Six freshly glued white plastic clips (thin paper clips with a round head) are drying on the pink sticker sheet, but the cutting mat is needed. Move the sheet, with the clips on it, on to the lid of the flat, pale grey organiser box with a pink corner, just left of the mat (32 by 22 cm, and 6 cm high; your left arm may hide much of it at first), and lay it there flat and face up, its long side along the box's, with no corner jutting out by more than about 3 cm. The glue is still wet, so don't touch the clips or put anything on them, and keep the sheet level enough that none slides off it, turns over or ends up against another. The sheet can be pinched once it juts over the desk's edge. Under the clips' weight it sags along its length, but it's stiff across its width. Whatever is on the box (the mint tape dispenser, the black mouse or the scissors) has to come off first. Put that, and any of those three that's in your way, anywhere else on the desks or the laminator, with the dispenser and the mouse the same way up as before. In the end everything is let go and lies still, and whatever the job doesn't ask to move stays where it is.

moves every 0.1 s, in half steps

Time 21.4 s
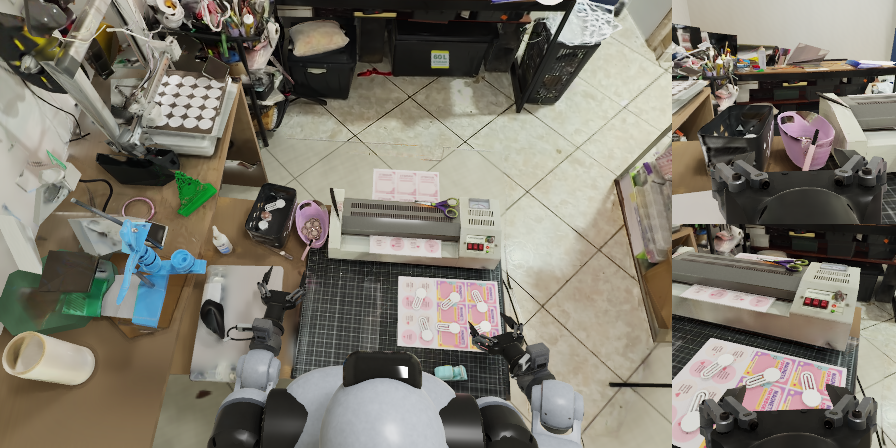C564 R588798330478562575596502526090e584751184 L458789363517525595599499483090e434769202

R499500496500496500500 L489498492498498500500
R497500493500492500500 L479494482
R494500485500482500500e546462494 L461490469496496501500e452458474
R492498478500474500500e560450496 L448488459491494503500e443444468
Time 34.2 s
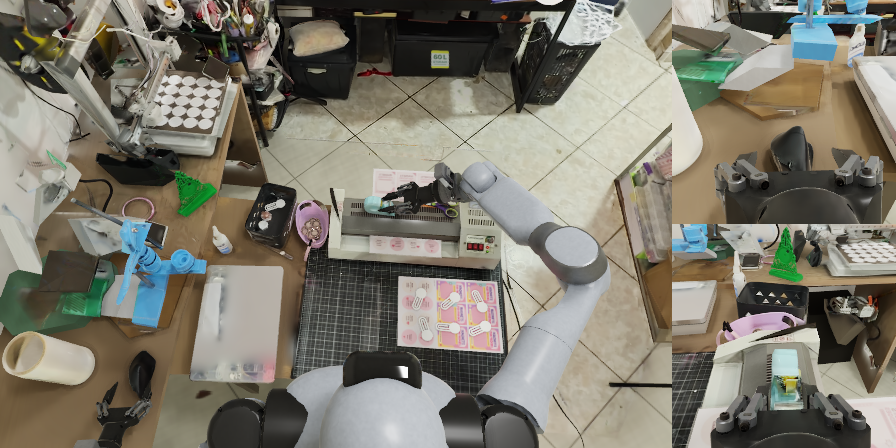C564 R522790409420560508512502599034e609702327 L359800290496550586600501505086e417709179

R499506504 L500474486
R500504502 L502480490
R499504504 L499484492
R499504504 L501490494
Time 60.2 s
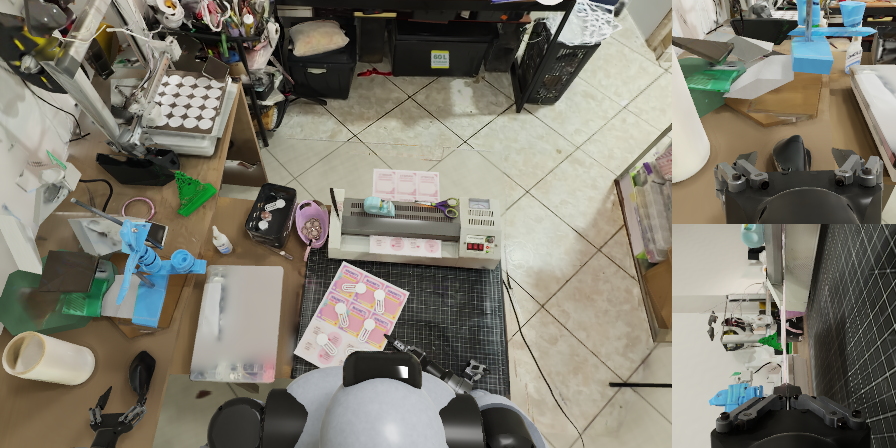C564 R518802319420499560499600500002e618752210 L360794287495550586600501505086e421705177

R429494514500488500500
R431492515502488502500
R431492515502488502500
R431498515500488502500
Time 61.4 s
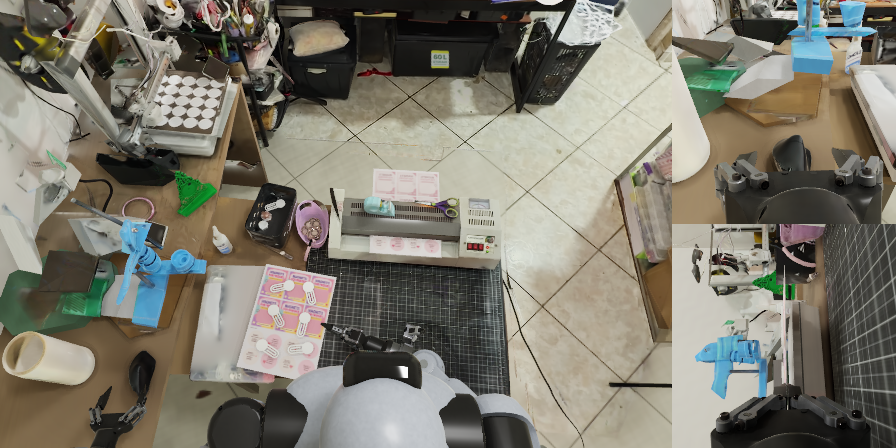C564 R476801326407499536498600500002e603777232 L360794287495550586600501505086e421705177

R431498513500488500500e481530566
R431498515502488500500e485526575
R433500511502486500500
R442500508500488500500
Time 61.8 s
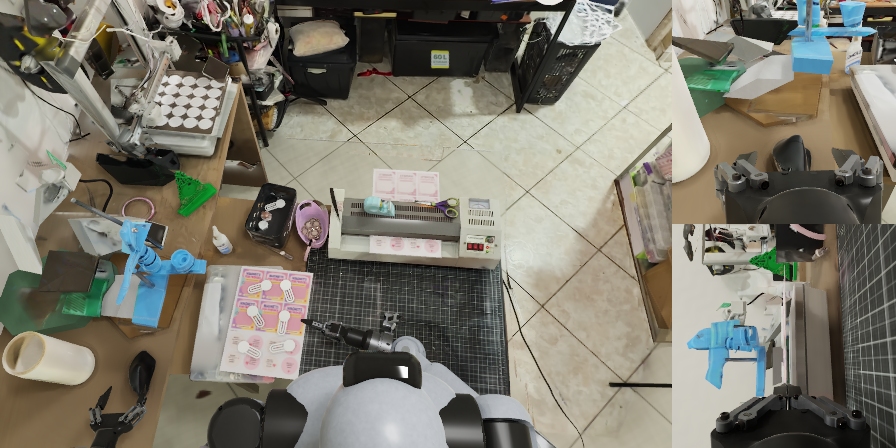C564 R463801328404499527499600500002e599782244 L360794287495550586600501505086e421705177

R456498509500492500500
R466498508e496506548
R470500507500496502500e504502549
R474502500500494500500
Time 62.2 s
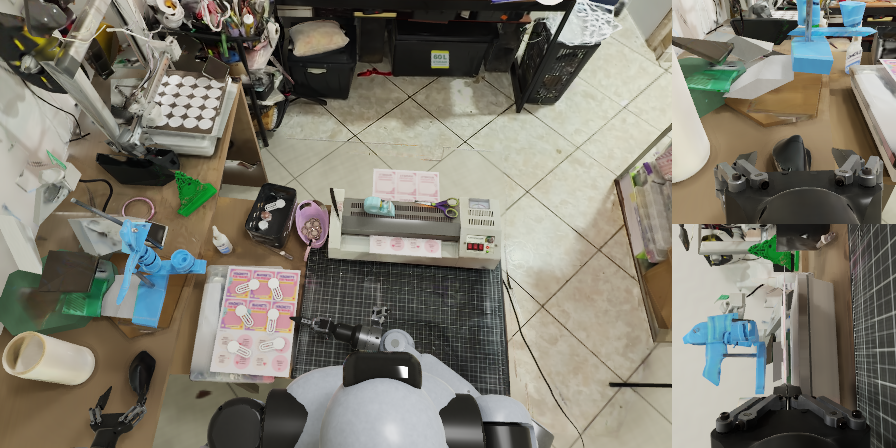C564 R456801330403498524498600500002e597784253 L360794287495550586600501505086e421705177

R479502503500496500500
R482498501e501500531
R485498504500496500500e506496534
R492500499
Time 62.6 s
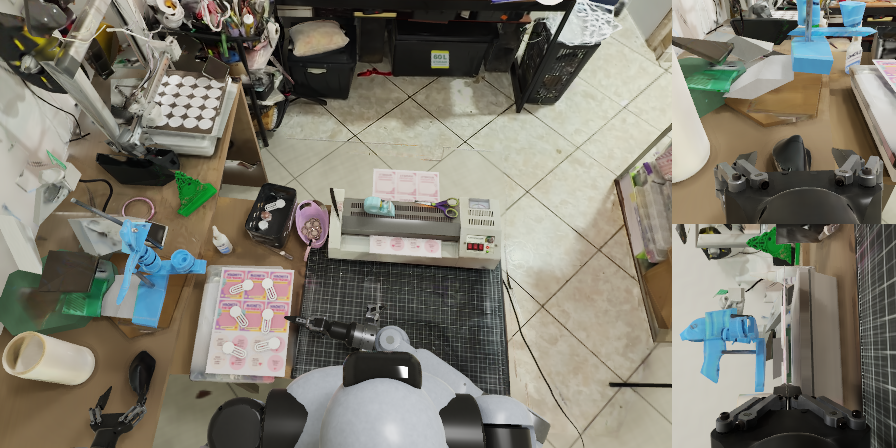C564 R453801330402498521498600500002e596784257 L360794287495550586600501505086e421705177

R493500503
R490500500
R487498502e504498527
R487498502500498502500e507496532
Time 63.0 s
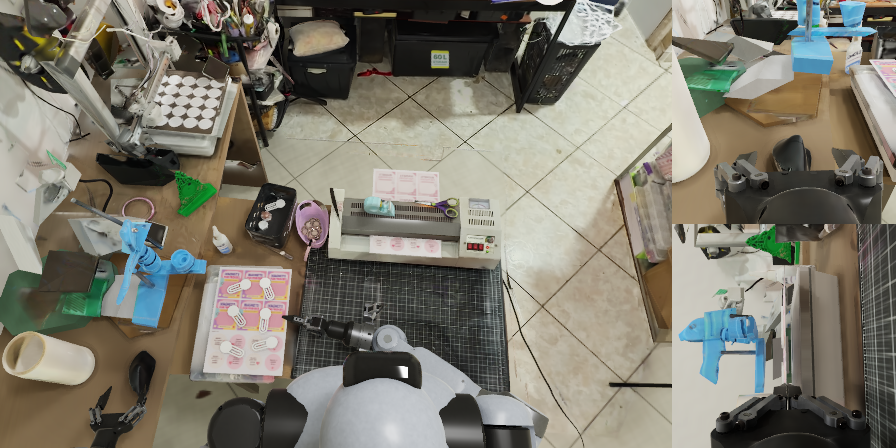C564 R451801330402498521498600500002e596784260 L360794287495550586600501505086e421705177

R494500499
hold
hold
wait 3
R500504500498500498500
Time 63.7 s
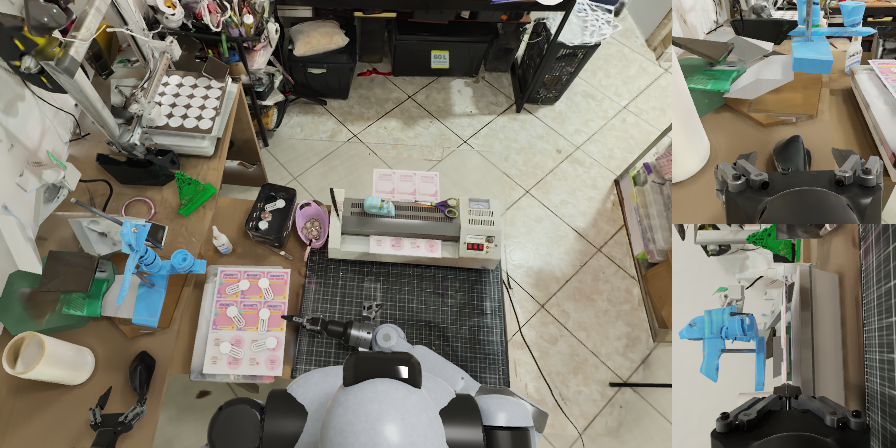C564 R450801330402498520498600500002e597784262 L360794287495550586600501505086e421705177

R500508500
R500506500501500496500
R500508500
R500508498501500494500e509494516
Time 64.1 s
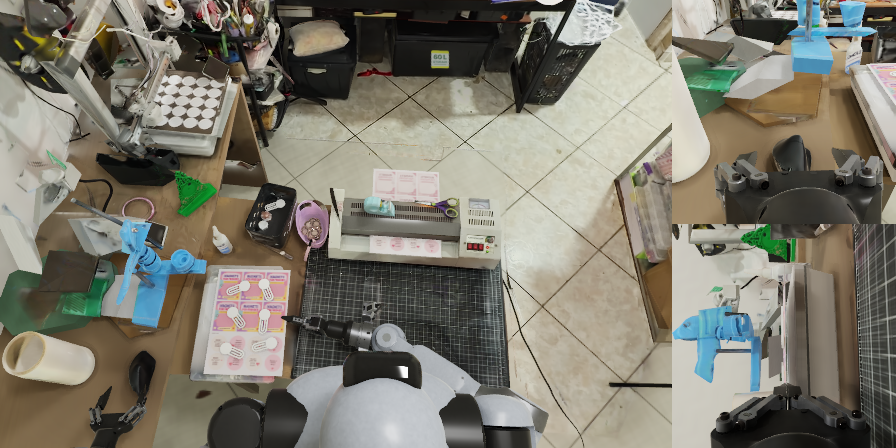C564 R450803330402501520501600500002e597784262 L360794287495550586600501505086e421705177

R500510498e511492516
R498502498500498498526
R498502498500500498525
R502502502500500498519
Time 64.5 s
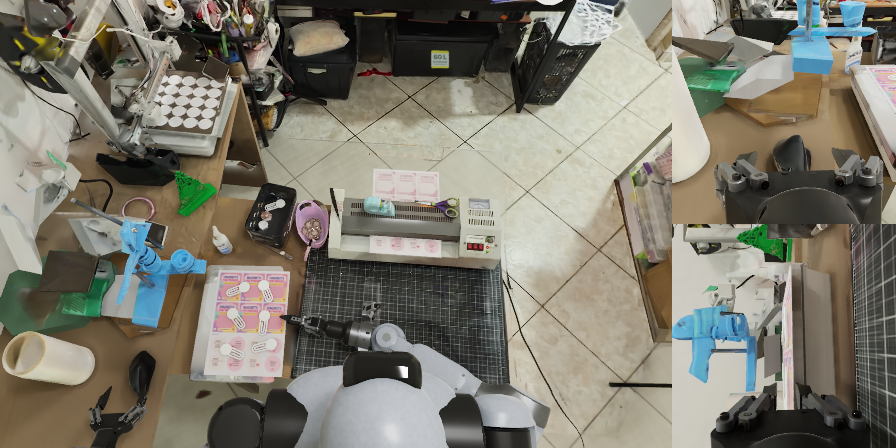C564 R450804330402502520502600500023e598783264 L360794287495550586600501505086e421705177

R500500500500500500505
hold
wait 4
R511502496
R521500493
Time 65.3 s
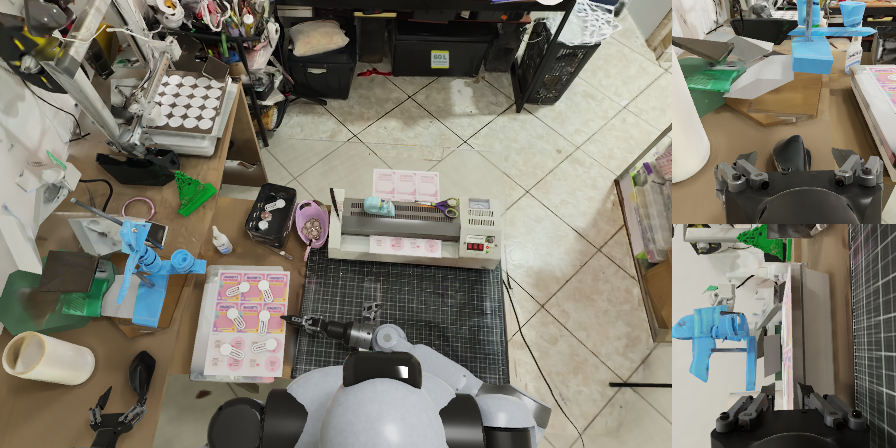C564 R451804330402502520502600500025e599782264 L360794287495550586600501505086e421705177

R540494491
R546488490
R534492492
R532478491
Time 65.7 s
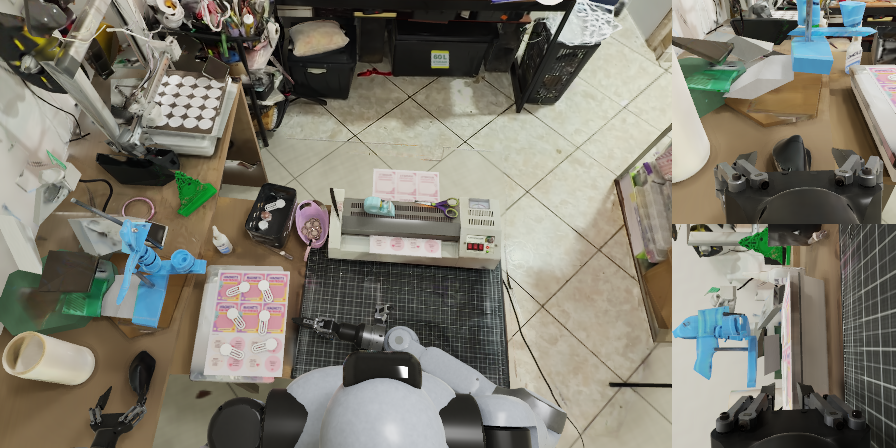C564 R459803328402503520503600500025e606779261 L360794287495550586600501505086e421705177

R540464489
R534466494e540472501
R519472493e530478505
R507484495
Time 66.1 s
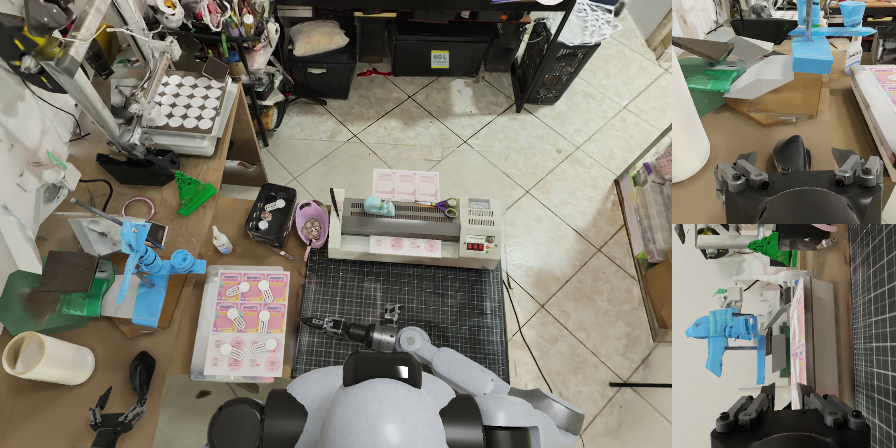C564 R465798326402502520502600500025e612775261 L360794287495550586600501505086e421705177

R502492498
hold
hold
hold
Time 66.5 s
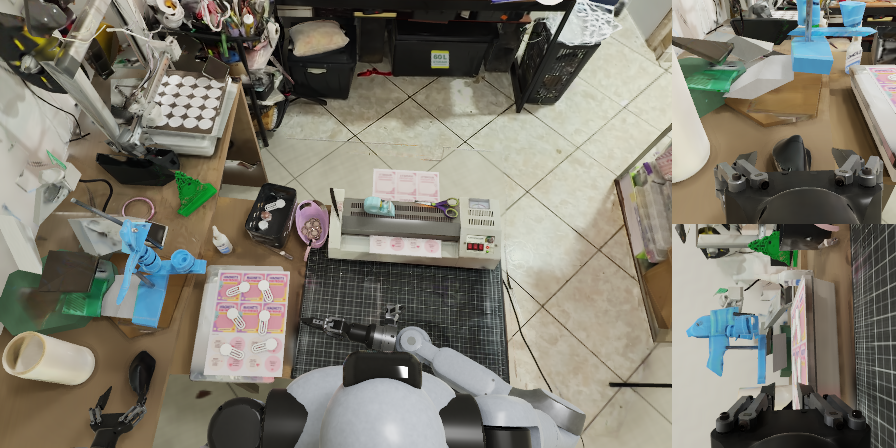C564 R465797326402502520502600500025e613774261 L360794287495550586600501505086e421705177

hold
hold
hold
hold
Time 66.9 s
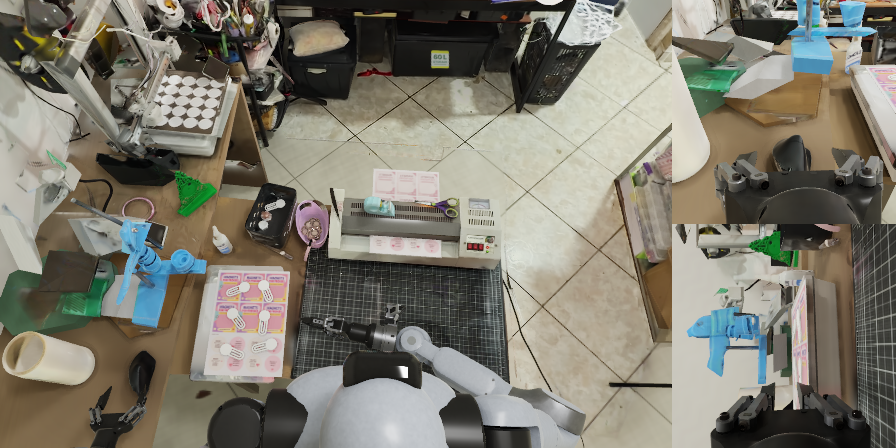C564 R465797326402502520502600500025e613774261 L360794287495550586600501505086e421705177

hold
hold
hold
hold
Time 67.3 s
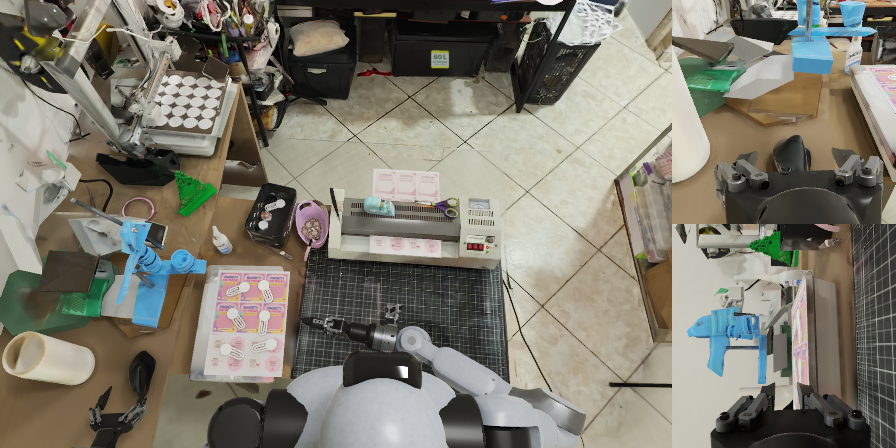C564 R465797326402502520502600500025e613774261 L360794287495550586600501505086e421705177

done
